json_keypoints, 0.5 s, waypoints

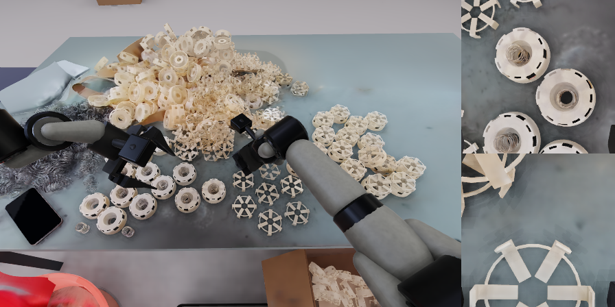R 566 -56 21, 35 27 -90, 62 -78 1, 75. L 453 146 155, -7 -61 -79, -88 42 -25, 77. Camera 228 0 538, 57 -1 -82, -2 -100 0
{"right": {"points": [524.2, -88.4, 128.5, 536.6, -18.9, 20.4, 595.9, -93.5, 21.2]}, "left": {"points": [461.6, 219.0, 250.0, 411.0, 165.9, 143.4, 495.6, 125.7, 167.1]}}

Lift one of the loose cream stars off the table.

{"right": {"points": [522.6, -89.3, 124.6, 534.4, -18.8, 16.9, 593.4, -94.5, 16.6]}, "left": {"points": [461.6, 219.0, 250.0, 411.0, 165.9, 143.4, 495.7, 125.6, 167.2]}}
